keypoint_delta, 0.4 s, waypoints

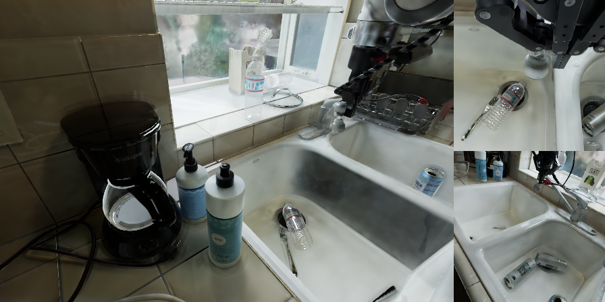R 336 231 565, 0 100 2, 79 -1 61, 0. Camera 399, 0 54 84, 100 -1 0

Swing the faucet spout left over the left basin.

R504481525496499493503500498
